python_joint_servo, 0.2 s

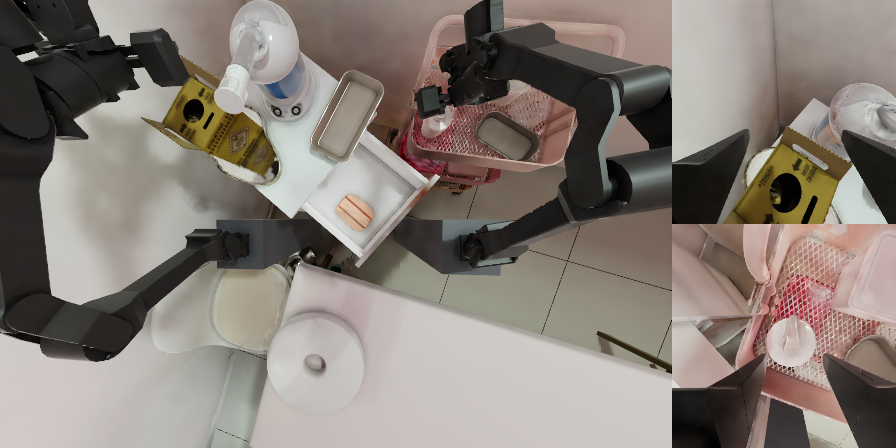R joints 9 109 66 -36 0 -3, 361 -252 -2, 16 3 -99, 21 -98 1, 52. L joints 0 70 73 -45 1 0, 347 308 274, 75 -1 -67, -2 -100 0, 85. Camera 75 -37 615, -3 11 -99, 0 -99 -11
right.servo_j([0.164, 1.910, 1.145, -0.636, -0.003, -0.054])
right.gripper.move(0.052)
left.servo_j([-0.002, 1.215, 1.268, -0.786, 0.011, 0.008])
left.gripper.move(0.085)

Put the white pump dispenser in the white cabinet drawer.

right.servo_j([0.162, 1.983, 1.085, -0.502, 0.002, -0.024])
